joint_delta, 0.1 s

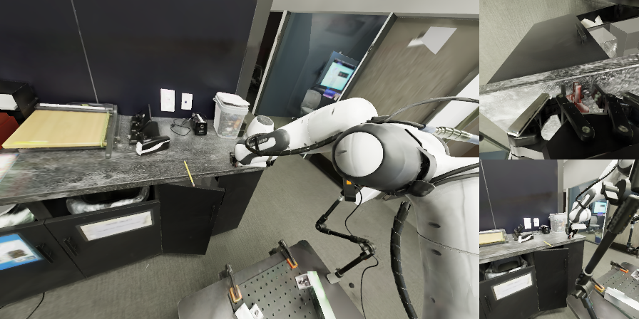R joints -4 43 1 -92 -7 155 13, 778 -50 32, 34 -6 -94, 18 98 0, 48. Camera 183 355 565, 68 -47 -57, -39 -88 25

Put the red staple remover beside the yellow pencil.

R503513496511497505504501
